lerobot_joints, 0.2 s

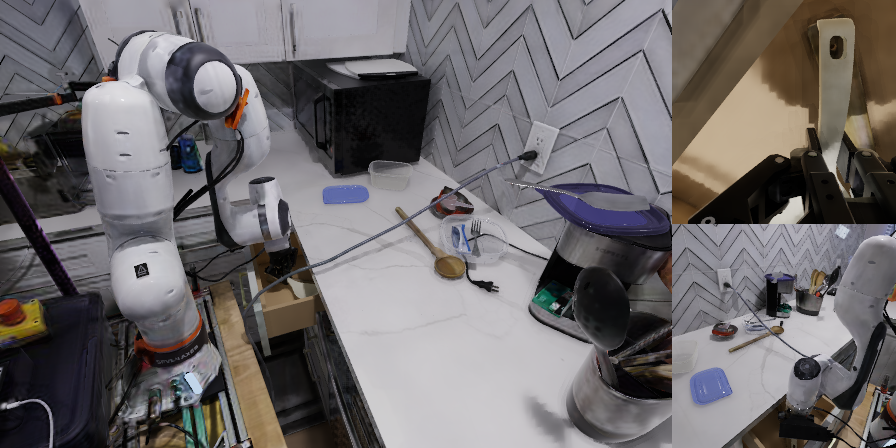R joints 5 10 21 -160 -50 167 131, 299 186 -155, 6 -7 -100, 84 54 1, 17. Camera 112 -558 582, 36 74 -57, 90 -44 -1
{"j1.pos": 4.9, "j2.pos": 9.6, "j3.pos": 20.5, "j4.pos": -159.8, "j5.pos": -49.5, "j6.pos": 167.4, "j7.pos": 130.9, "grip.pos": 19}

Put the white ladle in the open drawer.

{"j1.pos": 4.8, "j2.pos": 9.2, "j3.pos": 20.7, "j4.pos": -160.2, "j5.pos": -49.2, "j6.pos": 167.4, "j7.pos": 130.7, "grip.pos": 0}
